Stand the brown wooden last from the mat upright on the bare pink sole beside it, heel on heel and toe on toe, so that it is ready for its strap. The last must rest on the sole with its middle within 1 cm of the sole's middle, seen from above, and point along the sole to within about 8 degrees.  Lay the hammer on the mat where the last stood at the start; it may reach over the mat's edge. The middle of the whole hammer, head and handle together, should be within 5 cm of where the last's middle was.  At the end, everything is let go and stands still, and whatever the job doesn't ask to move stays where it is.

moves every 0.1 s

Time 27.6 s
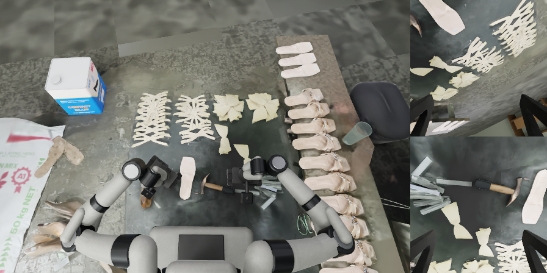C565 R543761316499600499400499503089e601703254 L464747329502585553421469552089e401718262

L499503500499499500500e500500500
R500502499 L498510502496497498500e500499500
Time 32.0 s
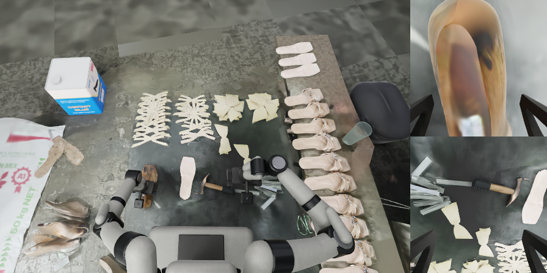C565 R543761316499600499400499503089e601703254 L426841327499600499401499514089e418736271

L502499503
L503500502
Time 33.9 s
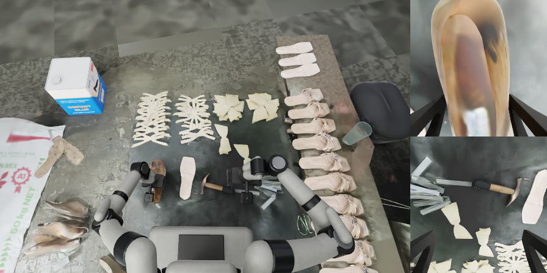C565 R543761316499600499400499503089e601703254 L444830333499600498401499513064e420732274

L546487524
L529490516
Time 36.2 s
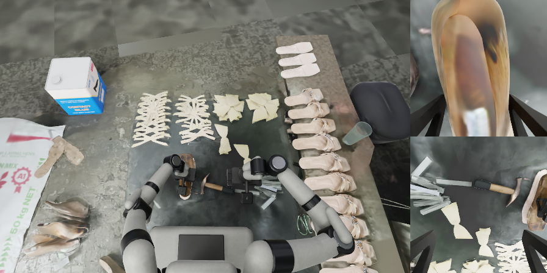C565 R543761316499600499400499503089e601703254 L480833340498600499401498514064e443738284

L510522497
L507515498
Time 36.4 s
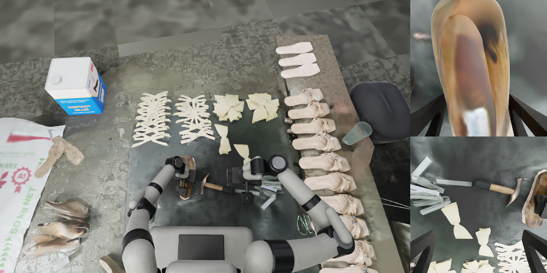C565 R543761316499600499400499503089e601703254 L480837339498600499401498514064e446739284

L507510499
L506506500
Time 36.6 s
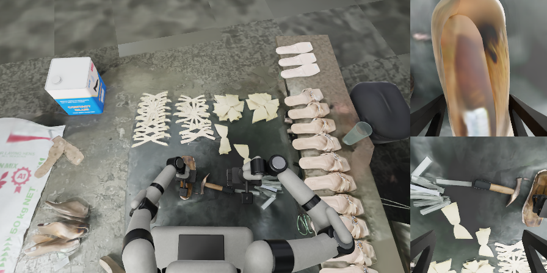C565 R543761316499600499400499503089e601703254 L481838339498600499401498514064e447740284

L506503500
L504502499
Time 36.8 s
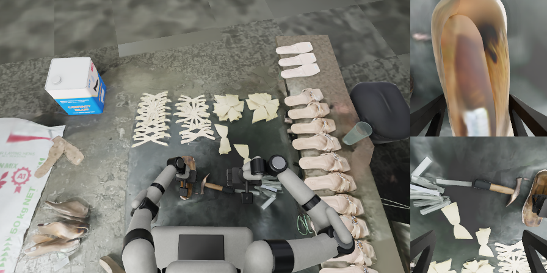C565 R543761316499600499400499503089e601703254 L481839339498600499401498514064e448740284

L504502499
L503502499
L503502499
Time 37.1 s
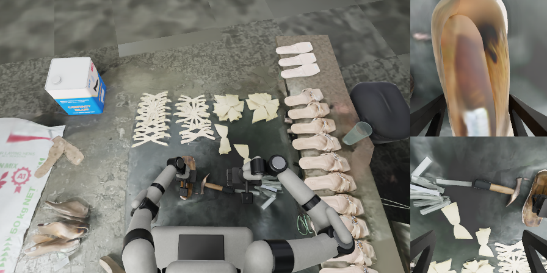C565 R543761316499600499400499503089e601703254 L482839339498600499401499514064e448740284

L503501499
L502501499
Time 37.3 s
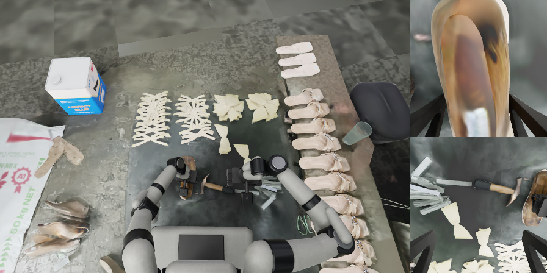C565 R543761316499600499400499503089e601703254 L482839339499600499401499513064e448740284

L502500500
L502500500
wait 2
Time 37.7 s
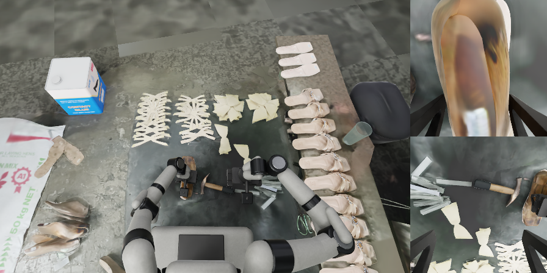C565 R543761316499600499400499503089e601703254 L482839339499600499401499513064e448740284

hold
hold
L500500500500501500525
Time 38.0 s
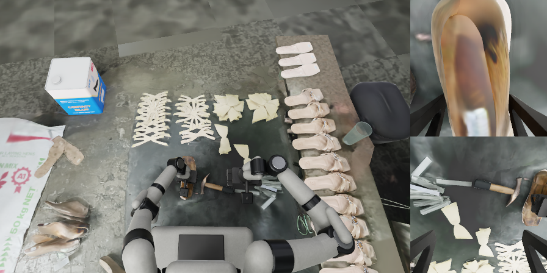C565 R543761316499600499400499503089e601703254 L482839339499600499401499514065e448740284

L500500500500501500525
L500500499500500500522
